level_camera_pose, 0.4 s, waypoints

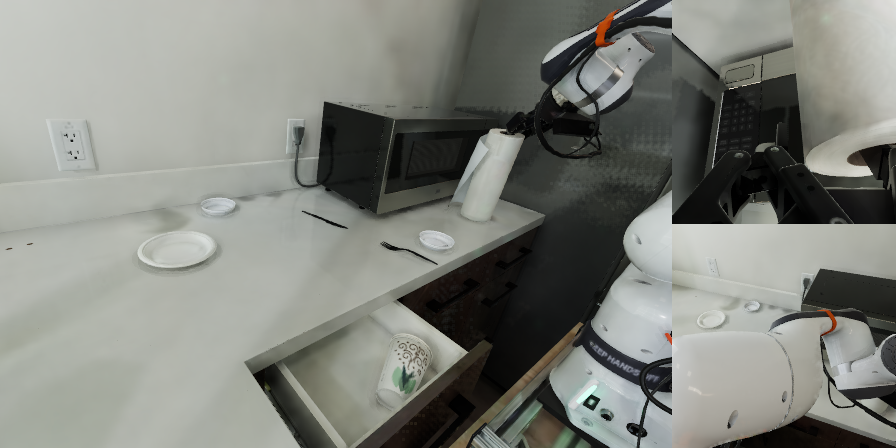R 550 121 996, -20 72 66, -96 0 -29, 57. Camera 396, 5 42 90, 99 -11 0
R637530499480572566404500471057

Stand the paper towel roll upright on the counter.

R638524499480572567404500471056
